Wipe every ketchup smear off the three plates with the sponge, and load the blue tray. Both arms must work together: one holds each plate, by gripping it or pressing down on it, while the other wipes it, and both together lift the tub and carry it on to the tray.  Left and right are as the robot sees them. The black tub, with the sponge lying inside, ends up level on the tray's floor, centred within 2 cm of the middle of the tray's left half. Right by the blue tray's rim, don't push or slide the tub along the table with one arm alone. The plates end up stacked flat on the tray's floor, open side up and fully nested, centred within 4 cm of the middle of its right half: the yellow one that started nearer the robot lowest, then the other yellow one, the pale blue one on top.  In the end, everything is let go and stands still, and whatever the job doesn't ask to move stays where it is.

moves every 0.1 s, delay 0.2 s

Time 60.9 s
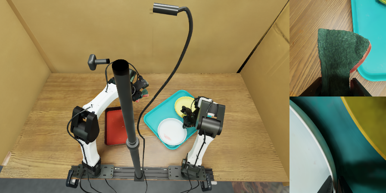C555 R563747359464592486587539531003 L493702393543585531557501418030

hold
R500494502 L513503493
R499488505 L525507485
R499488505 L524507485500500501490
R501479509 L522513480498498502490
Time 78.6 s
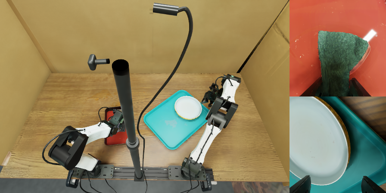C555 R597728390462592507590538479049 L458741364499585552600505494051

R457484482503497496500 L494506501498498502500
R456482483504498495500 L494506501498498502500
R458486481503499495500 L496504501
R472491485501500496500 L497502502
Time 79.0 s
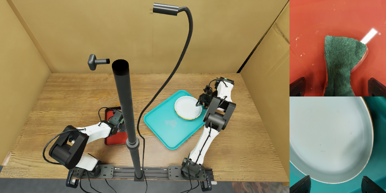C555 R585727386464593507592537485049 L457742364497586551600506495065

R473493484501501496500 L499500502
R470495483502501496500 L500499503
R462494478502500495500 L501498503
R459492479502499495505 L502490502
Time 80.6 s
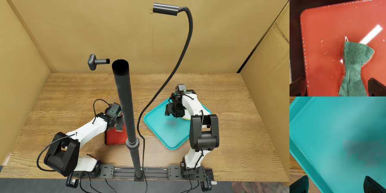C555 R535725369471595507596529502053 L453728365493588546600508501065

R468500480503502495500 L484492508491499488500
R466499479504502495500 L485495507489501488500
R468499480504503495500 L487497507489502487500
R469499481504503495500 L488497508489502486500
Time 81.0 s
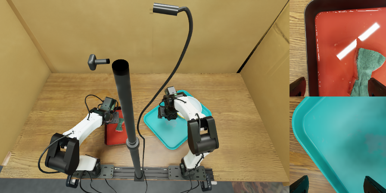C555 R523725365473596508596527505053 L444726367495592538600502508065

R483499487503505495500 L497496506493504489500
R483499487504505495505 L497496506494504489495
R478499487505504495505 L494496506493503489495
R469498485506502496500 L487497508491500488500
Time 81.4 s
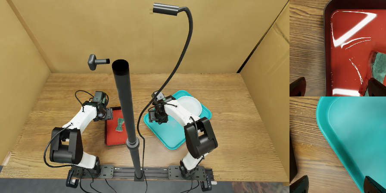C555 R513725360475597507597524507056 L438726369502596527599495511063

R467498486506502496500 L493503507494502490500
R466498488506503496500 L500507506497503491500
R464498491506504496500 L505510503498504493500
R477497498506505497500 L506506504500503494500
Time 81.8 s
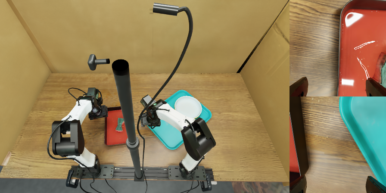C555 R500725353478597508597521512058 L432728371508598518598490515061

R478498499506505497500 L507501504501503495500
R477498499506504497500 L507499502501502495500
R474499497506503497500 L507499501501502496500
R478500497506503498500 L507499501501502496500
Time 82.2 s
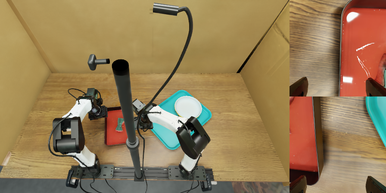C555 R489726349481598509597518514058 L432730371509598518598488514061

R488499501505504498500 L507499501500502496500
R493502504505504499500 L506499500500502497500
R495505505505504499500 L504499500
R495507504505503499500 L503499500
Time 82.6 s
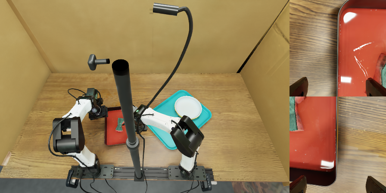C555 R485727347482598509598517514058 L433730372512598518598486513061

R497509503505502499500
R498509503505502498500
R501511501504502497500
R502513500503502497500
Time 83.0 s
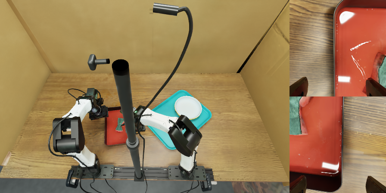C555 R482728348481597511597518514058 L434730372513598518598484513061

R503512500503503497500
R505510500503503497500
R507509499503503497500
R507508499503502497500
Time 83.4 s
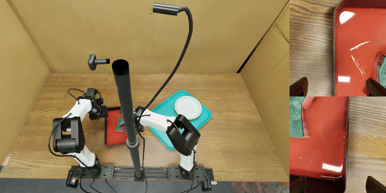C555 R481730348480597512597518514058 L434730372513598518598484513061

R508508499502502497500
R508507499503502497500
R507507499503502497500
R506504500502502497500
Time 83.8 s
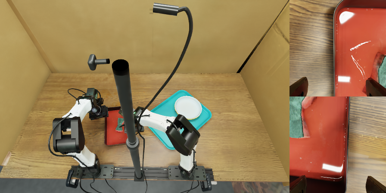C555 R481731348481598512598517514058 L434730372513598518598484513061

R503500501
R502499502
hold
hold
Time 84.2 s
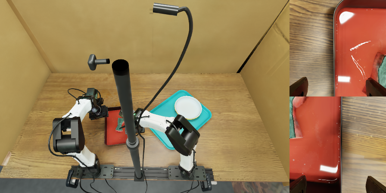C555 R482732348484598514598515512058 L434730372513598518598484513061

hold
hold
R500507498 L500509498
R501515498 L500516496
R501514497 L500517495
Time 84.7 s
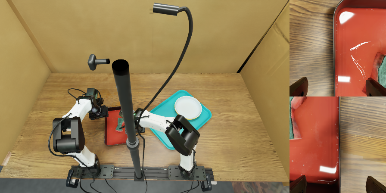C555 R482732348484598514598515512058 L434730372513598518598484513061

R501515498 L501523490497499500500
R500515499 L501524491
R501518499 L500524490497499500500
R502518498 L500522489497499500500
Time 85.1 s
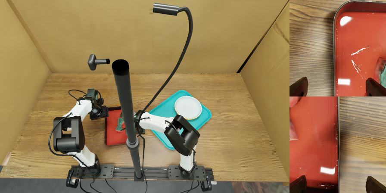C555 R482736348482597515598516513058 L433733373513597520598484513061

R502513498 L500516490
R501512499 L500515491497499500495
R499512500 L500516493498499500495
R499514500 L500518493
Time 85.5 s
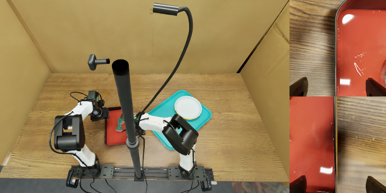C555 R483739348482597515598516512058 L434736373513597520598484513058

R500513499 L500517491497499500500
R500511500499499499485 L500514491497499500485
R499509500499499499485 L500512493497499500485
R500508500499499498476 L500511493497499500477
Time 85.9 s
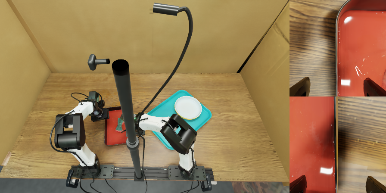C555 R482741348482597515598516512051 L434739373513597520598484513048

R500507499499499498483 L501510493498499500484
R500505500499499499492 L500507494499499500493
R499504500 L500507494
R499504500 L500507493
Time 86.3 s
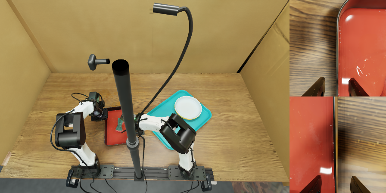C555 R482742348483597515598516512027 L434740373513597519598484513026

R499504500 L500507493
R499502501500499500473 L500506493498499500473
R498499501500500500473 L500504496499499500473
R498499501500500500493 L500502498500500500494
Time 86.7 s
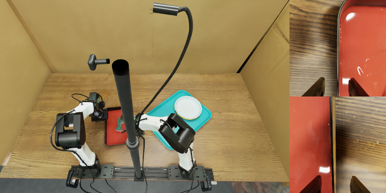C555 R482743348484598514598515512005 L434741372514597518598484513004

L499502498
L499502498
L499502498
L499502498
R499499501 L500502498
L500502498
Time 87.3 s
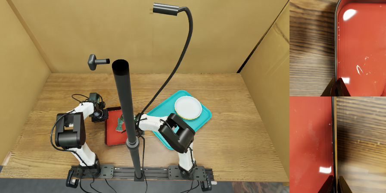C555 R482743348484598514598515512003 L434741372514597518598483513002

L499502498
L499502498
L500502498
L500502498
L499502498
L499502498
R499494500 L500493498
R499488500 L500484498
R498475501 L499471499
R498464502 L499458502
R500455507504500503498 L501447507504499501498
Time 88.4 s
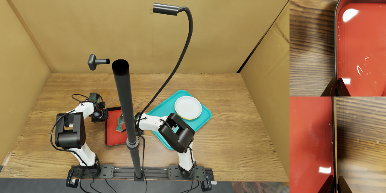C555 R482741346485598509598514513003 L434739370513598514598485514002

R503449511507501503498 L503440512507499500498
R518459514507498503498 L515450511508497500498
R532469517507495502498 L528461509507494500498
R536479516506494502498 L531472506506493499498
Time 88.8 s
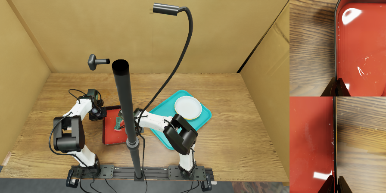C555 R482731346484598509598515514003 L434729369512598513598486515002

R538486513505494502498 L534478504505492500498
R540490512504493503498 L536482501505491500498
R541492511503492503498 L536484499504491500498
R542493512504492503498 L537485499504490500498
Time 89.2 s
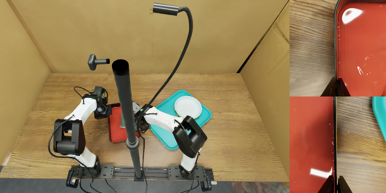C555 R495728349484598509597514521003 L445726369512598515597485521002

R542494512504492503498 L538486499504490500498
R541494511504493503498 L537487499504491500498
R541494511504493503498 L538487500504491500498
R542494512503493503498 L539488501504492500498
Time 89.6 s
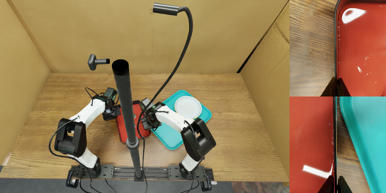C555 R509728352483598507594514530003 L457725367509598517594486531002

R541495511503493502498 L538489502503492500498
R541497510503493502498 L540491501503492500498
R543497509503492502498 L541492500502492500498
R541497507503493502498 L539492500502493500498
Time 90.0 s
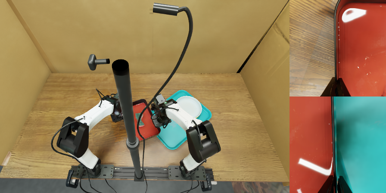C555 R522727356481598506591515538003 L469725366507598519591486539002

R540497507503493502498 L539492500502493501498
R541497507503492502498 L540491499503492501498
R538498507503492502498 L538491499503492501498
R537498508503491502498 L537491499502491501498
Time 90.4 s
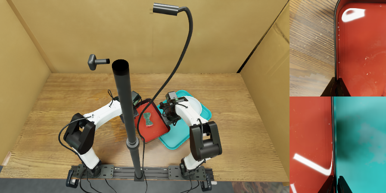C555 R536727359481598505588515545003 L483725364506598520588485546002

R537498511502491503498 L537491500502491501498
R535497512503491502498 L536492502503490501498
R536497514504490502498 L537492503504490501498
R535496514504490502498 L536491502504490501498
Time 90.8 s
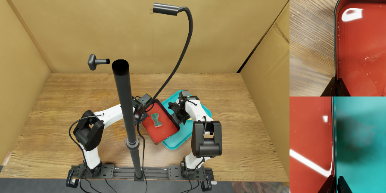C555 R551728360480598502584516552003 L497726361504598519584486553002

R533497514504490502498 L534492503504490501498
R526502512504492502498 L527497503503491501498
R519506509504493502498 L519502503503493501498
R513508506503495502498 L514503504503494501498
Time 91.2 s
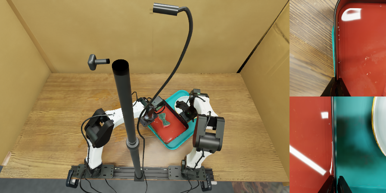C555 R561729363479598501580516558003 L507726360502598520580486559002

R509505507504496502498 L509501505504496501498
R506504506504497502498 L505502507504497501498
R503504506504498501498 L502502508504498501498
R502505504504499502498 L500503508503499501498
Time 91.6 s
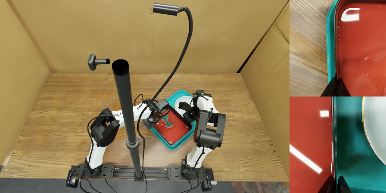C555 R564733363479598500578517561003 L511729359501598520578487562002

R500507502503499502498 L499504506503499501498
R500509500 L498506504
R499511497 L498508501
R498510495 L497506500
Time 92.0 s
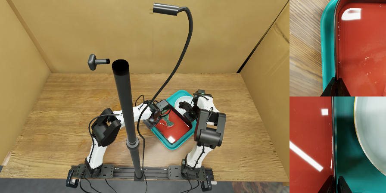C555 R565734366479598502577515562003 L512731360502597523577484562002

R498507495 L497503500
R498505495 L497501500
R498505495 L497500500
R498505495 L497500500
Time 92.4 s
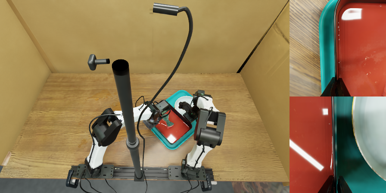C555 R565735366479598502577515562003 L512732360501597523577484562002

R498505495 L497500500
R499503495 L498500500
R499501496
R499500498 L499498501
L499497501
